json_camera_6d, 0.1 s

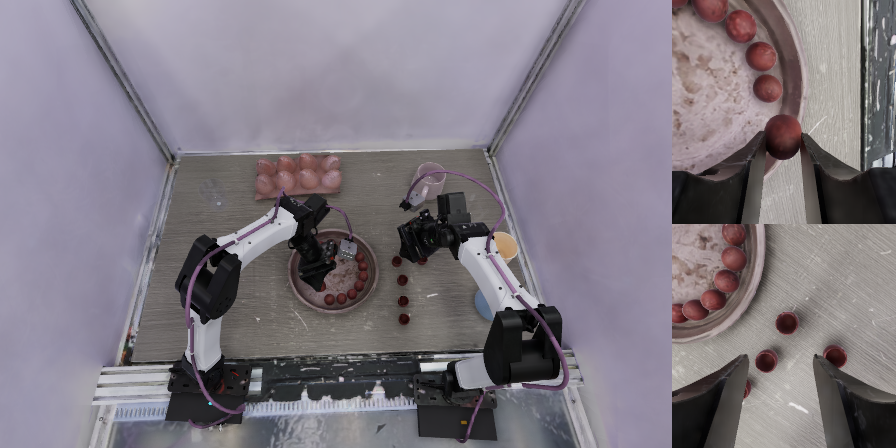R 199 61 966, -47 3 88, 77 -47 43, 55. L -42 155 960, 49 74 46, -11 58 -81, 29. Camera 1002, 0 -50 -86
{"right": {"position": [0.199, 0.061, 0.966], "rotation": [-0.429, -0.880, -0.204, 0.770, -0.475, 0.427], "gripper": 0.055}, "left": {"position": [-0.042, 0.155, 0.960], "rotation": [0.863, -0.345, -0.369, -0.112, 0.581, -0.806], "gripper": 0.029}}

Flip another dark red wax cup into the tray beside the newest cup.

{"right": {"position": [0.231, 0.072, 0.994], "rotation": [-0.466, -0.885, 0.008, 0.828, -0.433, 0.355], "gripper": 0.055}, "left": {"position": [-0.046, 0.165, 0.963], "rotation": [0.890, -0.110, -0.443, -0.248, 0.698, -0.672], "gripper": 0.023}}
